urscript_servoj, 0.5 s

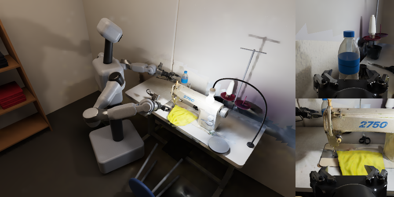R joints -131 52 110 123 51 -34 -52, 303 -441 930, 77 32 -56, 38 -92 -1, 88. L joints 6 -65 35 -94 -64 22 -20, 661 -123 910, 74 -62 -26, -64 -77 0, 87. Camera -320 -1334 1834, 36 71 -61, 89 -46 0
servoj([-2.2795, 0.9114, 1.9120, 2.1390, 0.8905, -0.5871, -0.9041]) # right
rq_move(0) # right
servoj([0.1031, -1.1291, 0.6090, -1.6383, -1.1166, 0.3922, -0.3489]) # left
rq_move(2) # left

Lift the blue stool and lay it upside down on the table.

servoj([0.0962, -1.0625, 0.6296, -1.7220, -1.1618, 0.3853, -0.3836]) # left
rq_move(0) # left
